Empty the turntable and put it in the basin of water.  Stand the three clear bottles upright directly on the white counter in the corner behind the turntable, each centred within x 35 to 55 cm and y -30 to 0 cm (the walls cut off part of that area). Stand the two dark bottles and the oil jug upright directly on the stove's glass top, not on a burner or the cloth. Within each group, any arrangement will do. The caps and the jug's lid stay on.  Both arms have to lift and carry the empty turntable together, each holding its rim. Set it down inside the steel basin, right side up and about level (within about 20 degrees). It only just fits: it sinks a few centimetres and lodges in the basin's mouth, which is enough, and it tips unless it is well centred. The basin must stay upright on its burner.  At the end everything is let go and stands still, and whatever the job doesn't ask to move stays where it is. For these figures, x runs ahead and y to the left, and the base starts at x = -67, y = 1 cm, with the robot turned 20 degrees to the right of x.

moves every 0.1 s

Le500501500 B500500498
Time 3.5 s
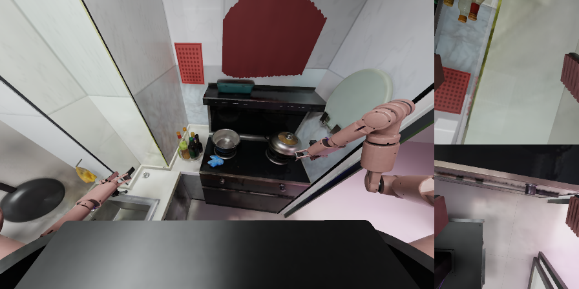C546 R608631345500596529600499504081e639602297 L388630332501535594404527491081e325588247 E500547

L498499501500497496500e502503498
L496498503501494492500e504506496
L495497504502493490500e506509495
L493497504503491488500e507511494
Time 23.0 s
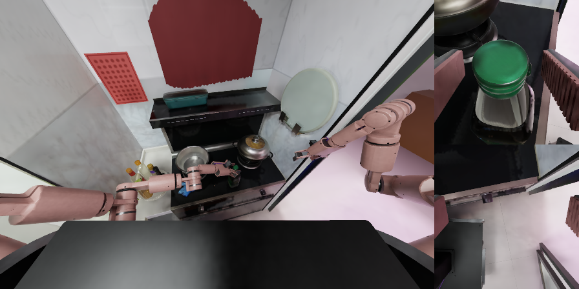C546 R604630342500596529600499502081e635601294 L529672359573557538546500411058e412611296 E500547

L495488497
L494488497e493506495
L495488497e494506493
L495488497
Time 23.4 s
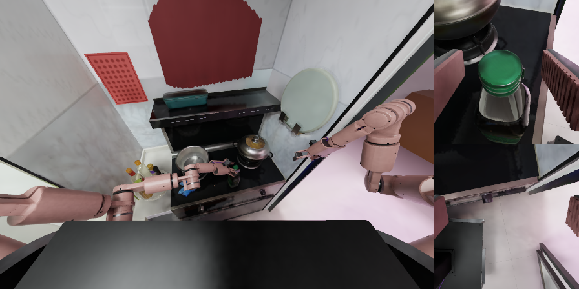C546 R604630342500596529600499502081e635601294 L526666358573557538546500411058e408613296 E500547

L497491498
L498497499
hold
hold
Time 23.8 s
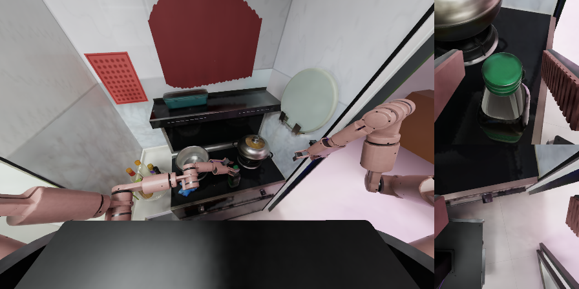C546 R604630342500596529600499502081e635601294 L526665358573557538546500411058e407613296 E500547

hold
L497501500500499500500e499502496
L488503500499496501500e495507491
L476506500497491501500e490512485
L462509502495487501500e484516478
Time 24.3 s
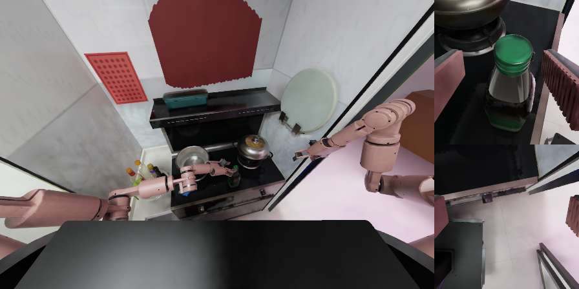C546 R604630342500596529600499502081e635601294 L518666358568559542554498416058e403617290 E500547

L448511504494484501500e480518471
L433510507494479501500e477519465
L415510508494474502500e474518459
L400509506494471503500e473516455
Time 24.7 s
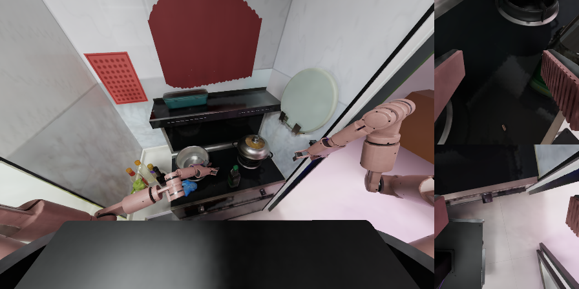C546 R604630342500596529600499502081e635601294 L492669361553564556576494435058e394624278 E500547

L388507502495468503500e472512453
L378503497496466503500e472508452
L374499489497466504500e474504452
L378495482497468504500e477500456
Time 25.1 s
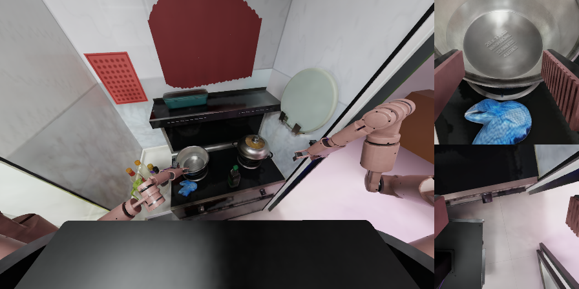C546 R604630342500596529600499502081e635601294 L434669361513570570599496486058e382628257 E500547

L389491476498471503500e480498461
L407489475500475503500e484496467
L431491478500481503500e488496476
L460495486500489502500e494497487
